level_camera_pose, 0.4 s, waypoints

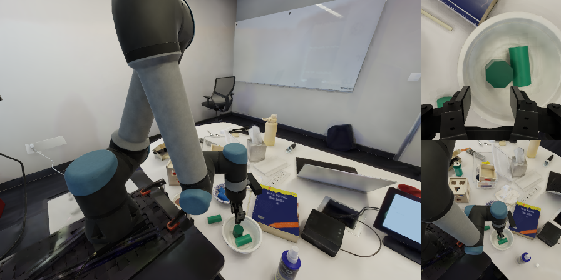R 89 547 433, 5 100 -1, 20 -2 -98, 41. Camera 663, -1 45 89, 100 2 0
R522637358505600499520498402041

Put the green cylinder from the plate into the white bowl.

R501645373496600499522500402059
